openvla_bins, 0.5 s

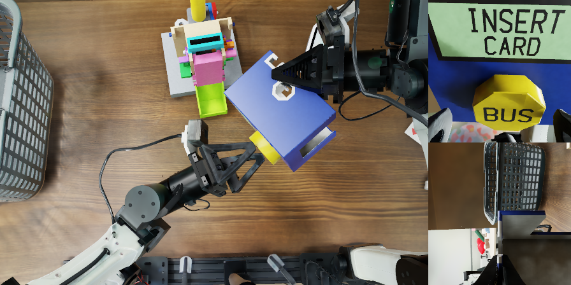R 101 -102 545, -94 -3 33, 31 23 92, 3. L 64 21 606, 87 -46 -16, -30 -24 -92, 80. Camera 903, 0 -29 -96

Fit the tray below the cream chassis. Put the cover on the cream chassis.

128 128 128 128 129 128 0 136 124 126 127 127 128 196
